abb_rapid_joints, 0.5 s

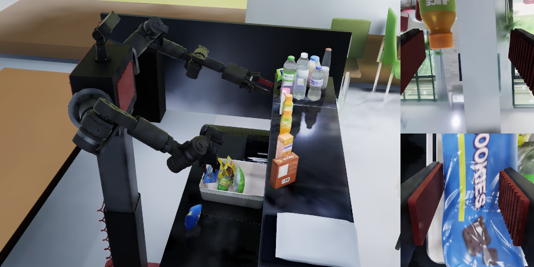R joints -35 93 34 -56 54 58 -16, 363 118 130, 5 37 -93, 99 -13 0, 38. L joints 44 60 -41 -118 11 80 109, 620 198 572, 94 -23 -26, 26 96 7, 63. Camera 488 -1562 1513, -8 82 -56, 99 10 0
T_ROB_R: MoveAbsJ [-34.6,93.0,33.8,-56.2,53.7,57.9,-15.6], vmax, fine, tool0;
T_ROB_R: g_MoveTo 38.1;
T_ROB_L: MoveAbsJ [43.7,59.5,-40.5,-118.5,11.1,80.5,108.6], vmax, fine, tool0;
T_ROB_L: g_MoveTo 63.0;

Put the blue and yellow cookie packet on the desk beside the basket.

T_ROB_R: MoveAbsJ [-34.8,90.4,34.8,-60.0,55.5,60.9,-14.8], vmax, fine, tool0;
T_ROB_R: g_MoveTo 35.6;
T_ROB_L: g_MoveTo 64.4;
